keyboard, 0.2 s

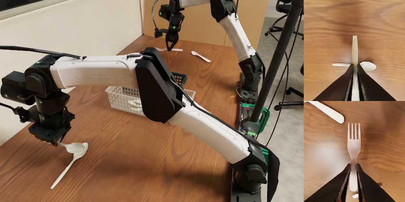R 98 459 1114, -15 99 0, 7 1 100, 15. L -280 456 410, -22 97 9, 37 0 93, 9. Camera 540, 0 60 80, 100 0 0

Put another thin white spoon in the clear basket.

R> a1 r1 s2 x15 L> x9
